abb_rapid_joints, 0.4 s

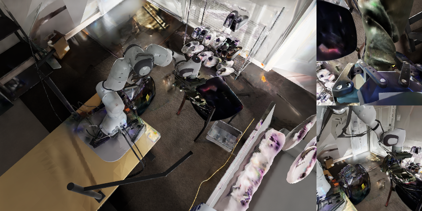R joints -16 30 -12 -108 9 135 -92, 554 -285 75, -3 2 -100, -86 50 4, 76. Camera -357 -661 1504, 38 29 -88, 61 -79 1
MoveAbsJ [-16.0,29.7,-12.3,-108.2,9.0,135.5,-91.8], vmax, fine, tool0;
g_MoveTo 75.9;

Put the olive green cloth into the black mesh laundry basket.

MoveAbsJ [-16.0,28.6,-12.7,-105.5,8.3,129.2,-91.8], vmax, fine, tool0;
g_MoveTo 36.9;
